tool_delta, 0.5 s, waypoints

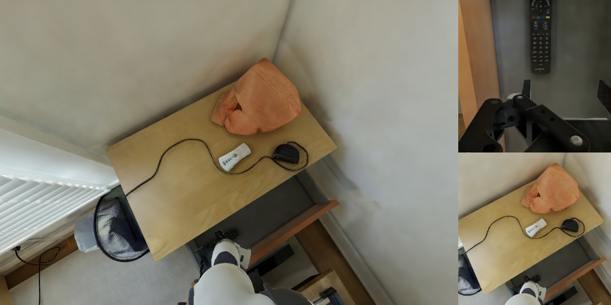R -16 952 -153, -2 100 1, -50 -2 87, 74. Camera 750, 0 96 27, 100 0 0

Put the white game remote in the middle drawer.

R421503272502506492501
